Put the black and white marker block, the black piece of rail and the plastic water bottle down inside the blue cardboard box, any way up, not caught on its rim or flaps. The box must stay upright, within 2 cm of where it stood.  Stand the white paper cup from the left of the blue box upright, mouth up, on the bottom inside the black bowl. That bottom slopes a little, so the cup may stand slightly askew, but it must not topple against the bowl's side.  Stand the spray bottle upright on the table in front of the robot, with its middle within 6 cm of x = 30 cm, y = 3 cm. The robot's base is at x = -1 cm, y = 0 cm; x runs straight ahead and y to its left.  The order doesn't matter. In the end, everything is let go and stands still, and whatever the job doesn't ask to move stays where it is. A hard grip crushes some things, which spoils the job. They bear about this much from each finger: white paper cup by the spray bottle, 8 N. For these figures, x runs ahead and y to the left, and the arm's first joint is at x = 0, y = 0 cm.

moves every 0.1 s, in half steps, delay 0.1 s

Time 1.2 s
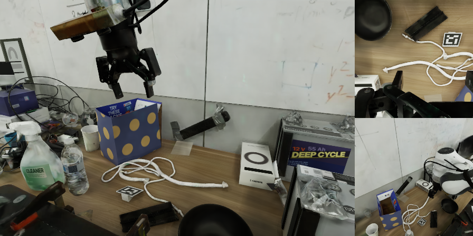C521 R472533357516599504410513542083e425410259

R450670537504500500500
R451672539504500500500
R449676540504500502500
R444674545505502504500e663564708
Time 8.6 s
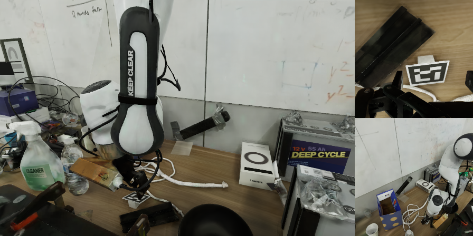C521 R461606363507599514413500549084e477442324

R502506496
R501506498
R501506498
R501504498
R500504500
R500504500
R499504502
R499504502
R497504501
R499504502
R499504502
R499504502
R499504502
R499502502
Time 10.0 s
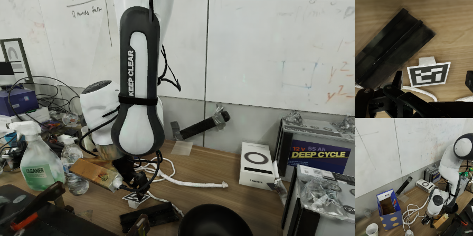C521 R461607362507599513413500549084e477442324

R500502504
R500502504
R500500504
hold
hold
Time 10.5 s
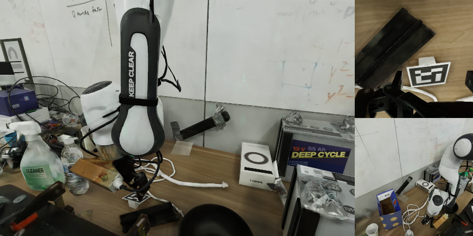C521 R461607363507599513413500550084e477442325

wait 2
R506512501500488500500
R512522503500478500500
R514532504500478500500
R514540504500482500500
